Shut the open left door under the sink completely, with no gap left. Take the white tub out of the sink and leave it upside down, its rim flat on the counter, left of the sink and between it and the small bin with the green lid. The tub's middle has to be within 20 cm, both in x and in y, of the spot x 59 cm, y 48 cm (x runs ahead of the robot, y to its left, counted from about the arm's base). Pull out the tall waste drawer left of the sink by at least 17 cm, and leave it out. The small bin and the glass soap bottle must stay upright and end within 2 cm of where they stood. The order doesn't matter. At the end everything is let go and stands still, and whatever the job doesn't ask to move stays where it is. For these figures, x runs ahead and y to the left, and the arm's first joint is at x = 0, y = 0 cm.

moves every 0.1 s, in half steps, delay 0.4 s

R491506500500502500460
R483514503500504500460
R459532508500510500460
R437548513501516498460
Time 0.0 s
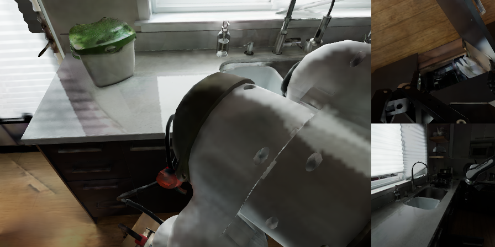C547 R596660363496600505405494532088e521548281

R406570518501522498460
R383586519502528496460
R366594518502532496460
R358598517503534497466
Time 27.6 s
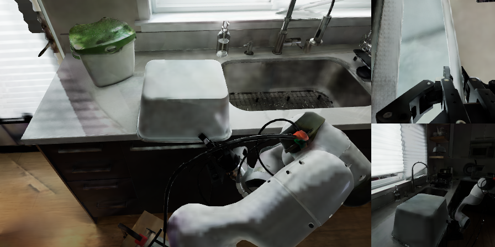C547 R512667392430434526508456410015e576608325

hold
hold
hold
R498502499498500499525
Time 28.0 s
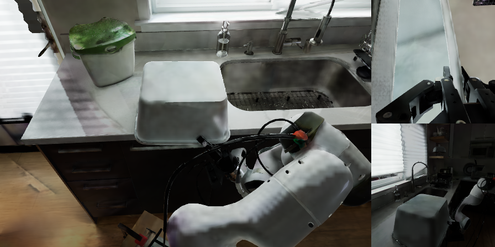C547 R511668390429434524510457410015e576608326

R498502499498500499525
R498502499498500499525
R501496503500502500517
R506490507502502501507
R505490509
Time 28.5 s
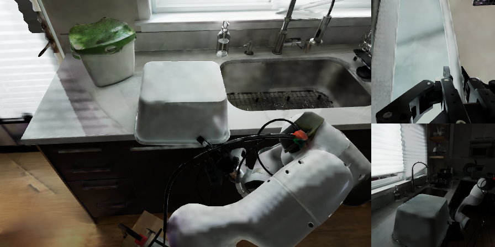C547 R510668389429434524510456411023e576608326

R505490509
R505490509
R505490509
R506492507
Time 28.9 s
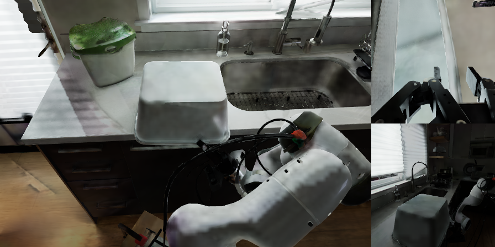C547 R510669389428435524511456411040e576608326

R506494505
R505496504
R503508499
R501520494
R500542485
R500564476
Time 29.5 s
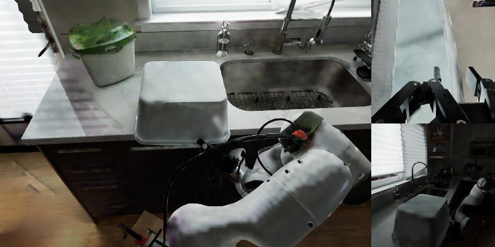C547 R510668389428434524510457411040e576608326

R500582467
R498592462
R487578452499500497500
R477560443497500497500
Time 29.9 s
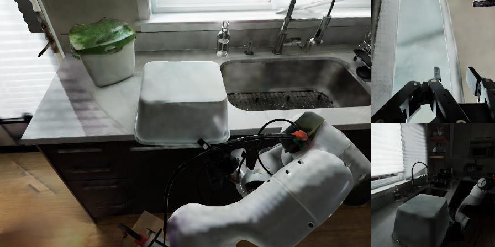C547 R511670389429435525509456411040e576610326

R466532434494500493500
R459510426491500491500
R456476434484500491500
R456448442478500490500
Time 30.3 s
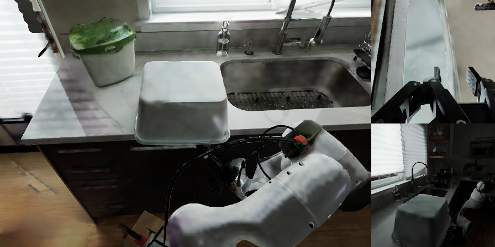C547 R511678385429435527508454412040e578615325

R459412466470498488500
R462388487462500487500
R461374500455498488500
R459368503453496487500
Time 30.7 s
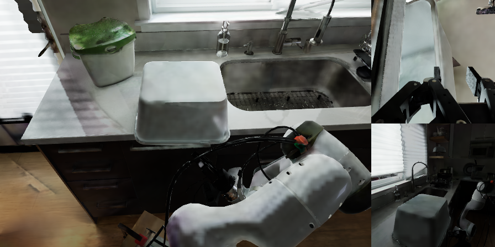C547 R506679377429437532507448415040e577610324

R459384512455496488500
R464402521459496488500
R472432538464498488500
R481456551469498490500
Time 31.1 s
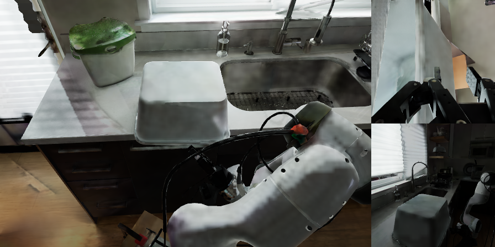C547 R502663378429444543506434425040e570590319

R485476561475498493500
R488486569480498495500
R487492576483498499500
R489496583487498500500
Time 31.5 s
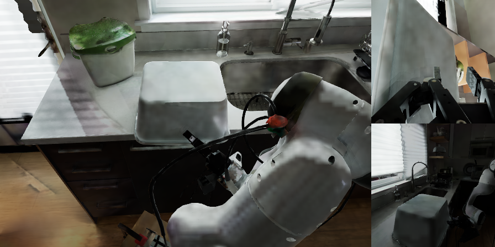C547 R499651383426454550505423436040e558571314

R490496588489498499500
R491496591489498499500
R492496589489498499500
R492496589491498500500
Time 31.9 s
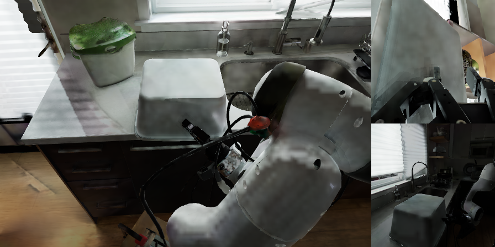C547 R497649393425461554503417444040e550565312

R493498574493498501500
R495500559492498503500
R497504540494500504500
R498506528
